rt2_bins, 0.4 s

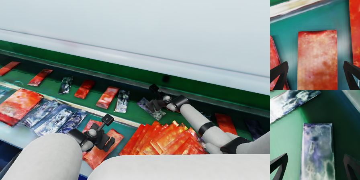R 585 -46 71, 51 50 -70, 70 -71 0, 89. L 364 200 71, 39 -30 -87, -62 -79 0, 89. Base. Camera 65 60 720, 70 0 -72, -1 -100 0

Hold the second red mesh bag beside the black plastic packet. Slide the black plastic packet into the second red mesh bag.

0 125 123 96 126 130 131 3 120 123 106 126 130 125 2 128 128 128
